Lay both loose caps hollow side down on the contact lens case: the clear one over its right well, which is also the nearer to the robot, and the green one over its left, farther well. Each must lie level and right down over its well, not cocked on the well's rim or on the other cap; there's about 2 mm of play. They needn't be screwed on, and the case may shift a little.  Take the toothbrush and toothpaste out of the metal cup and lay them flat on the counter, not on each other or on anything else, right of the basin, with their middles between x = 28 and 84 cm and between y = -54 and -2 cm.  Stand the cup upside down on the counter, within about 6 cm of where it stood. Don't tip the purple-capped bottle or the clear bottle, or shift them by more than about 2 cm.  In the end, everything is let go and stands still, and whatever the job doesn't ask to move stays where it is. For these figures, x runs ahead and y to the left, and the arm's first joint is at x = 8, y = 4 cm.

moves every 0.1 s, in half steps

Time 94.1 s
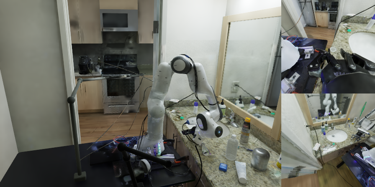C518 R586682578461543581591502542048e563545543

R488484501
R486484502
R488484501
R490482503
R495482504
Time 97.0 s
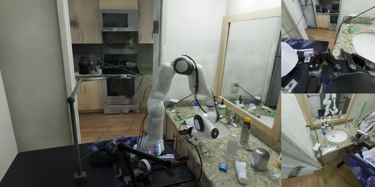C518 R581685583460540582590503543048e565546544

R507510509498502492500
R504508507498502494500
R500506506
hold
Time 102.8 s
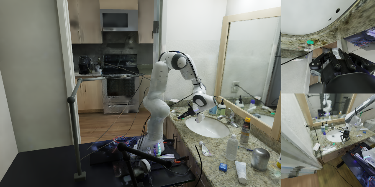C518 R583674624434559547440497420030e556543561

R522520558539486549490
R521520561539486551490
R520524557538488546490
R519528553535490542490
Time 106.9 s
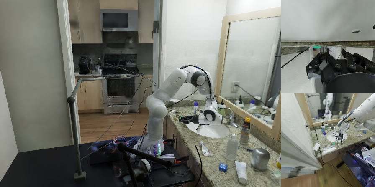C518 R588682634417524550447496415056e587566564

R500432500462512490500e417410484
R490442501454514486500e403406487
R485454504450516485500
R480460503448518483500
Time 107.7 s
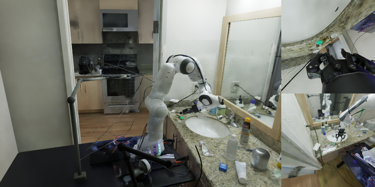C518 R591670637430555545432466435050e566548563

R490486517453528480492
R491490521453528480500
R494494524455530479500
R497498526455532479500
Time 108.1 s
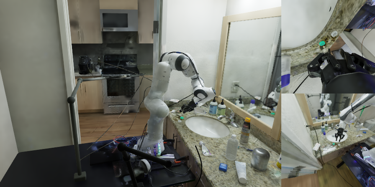C518 R592669642441571539421459455046e556544564

R497500528457534479500
R499500527457534481500
R499502527459536480500
R501504527459536480500
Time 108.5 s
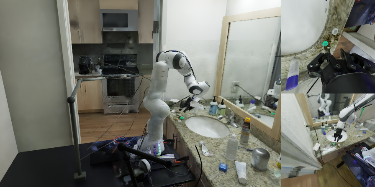C518 R594669647454583531411459478046e550542565

R500508523461536478500
R500510521463538477500
R499514517464538477500
R498518515466540476500
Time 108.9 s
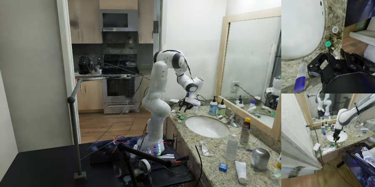C518 R595670651468593521406467502046e547541567

R498524509470540473500
R498528507472542473500
R495530504476540473500
R492530502479536477500
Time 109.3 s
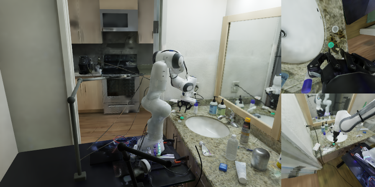C518 R596673652484598511405482526046e546541569

R492528502482530480500
R494528502484528481500
R497528503487526483500
R499530502487526483500
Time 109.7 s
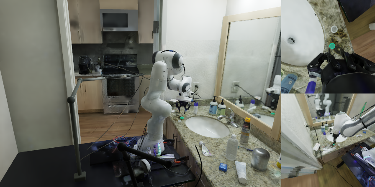C518 R596676652495600503409494540046e546542570

R497526503490520486500
R497520503493514491500
R497514503497508497500
R499510502
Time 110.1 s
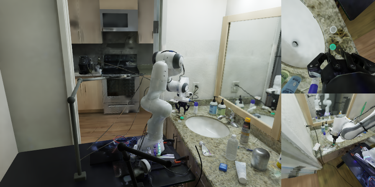C518 R596678652499600500412500547046e546542572

R499508502
R497508505
R497508505
R497506505
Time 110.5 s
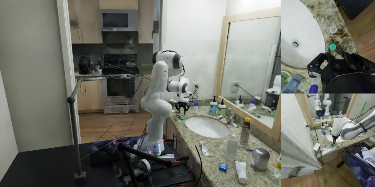C518 R596679652500600499412500547046e546542572

R499504502
hold
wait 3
R505514495
R507530488
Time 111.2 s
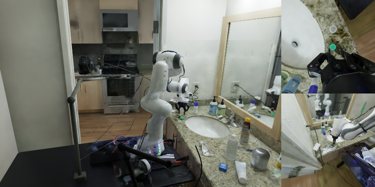C518 R596680653500600500412500547046e547543573

R507544488
R505552488
R501544489
R500532492
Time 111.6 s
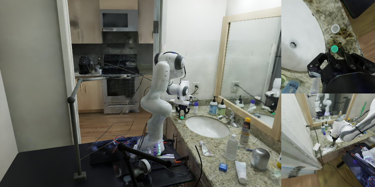C518 R597686652500600500412500547046e550545575

R498518492
R498506494
R498500494
R498500494
R498500494
R498500494
R498500494
R498500494
R498498494
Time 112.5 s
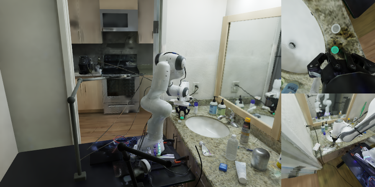C518 R597688652499600500412500547046e551545576

R498498494
R499498496500500500460
R499496496500500500460
R499496498500500500460
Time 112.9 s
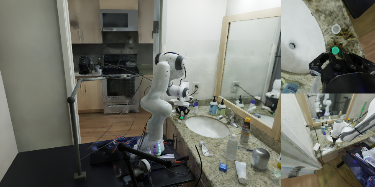C518 R597688651500600500412500547031e551545576

R498496499500500500468
R498498499500500500471
R498498499500500500471
R500498500500500500471
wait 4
R498476507
R496450514
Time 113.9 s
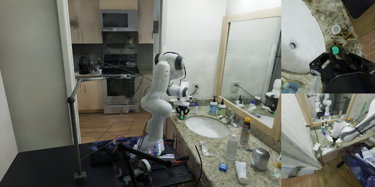C518 R597687651500600500412500547029e550545575

R488440541
R480436564
R471442583
R476462569
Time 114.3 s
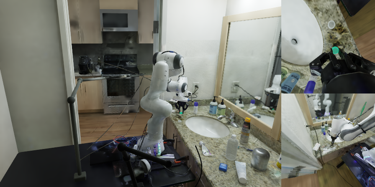C518 R595678659502600501411502546029e547543574

R477472573498502507490
R480478576498502507490
R478480591498502507490
R482490578498502507490
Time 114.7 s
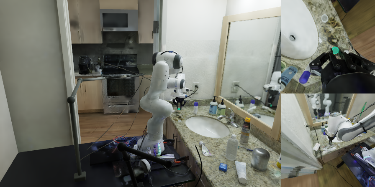C518 R592673667503600501411502546029e546544576

R482494584498502507490
R484498585495500505490
R485498589495500505490
R488500578495500505490
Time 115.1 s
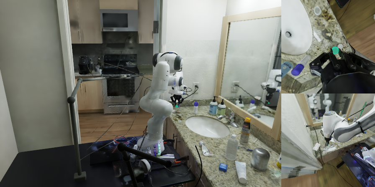C518 R589670678502600502411501546029e548546580

R492520562495500505490
R498536546495502504490
R502546537
R502546531
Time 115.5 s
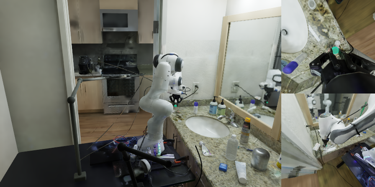C518 R587671685501600501412500547029e550549585

R502542529
R504536528
R505532526
R507530525
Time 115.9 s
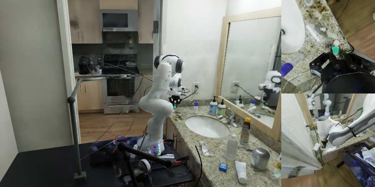C518 R586675687500600500412500547029e552552588

R507530525
R508528523
R508524521
R509520518
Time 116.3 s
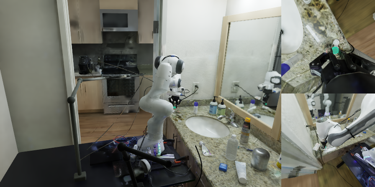C518 R585677688500600500412500547029e552553590

R511518516
R510516514
R510516512
R509516510
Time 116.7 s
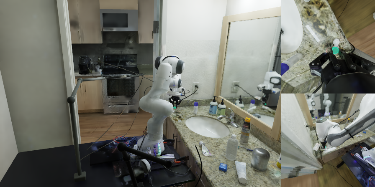C518 R586678689500600500412500547029e553554591

R507512509
R504506505
hold
hold
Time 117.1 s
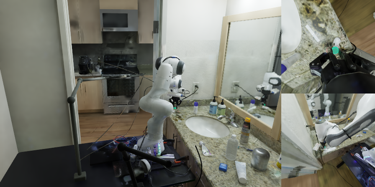C518 R587679691500600499412500547029e554555592

R498496499
R497496497
R499498496
R498498494
R498498494
R498498494
R498498494
R498498494
R493504496
R489510499
R485514500
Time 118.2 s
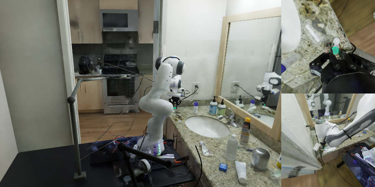C518 R586679691500600499412500547029e554555592

R484516502
R488518503
R493520504
R497522503
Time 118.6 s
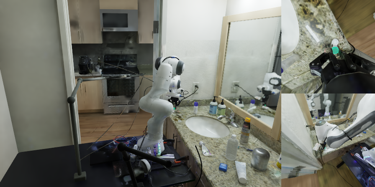C518 R584681690500600499412501547029e554555593

R499524504
R499520504
R500516506
R500514506
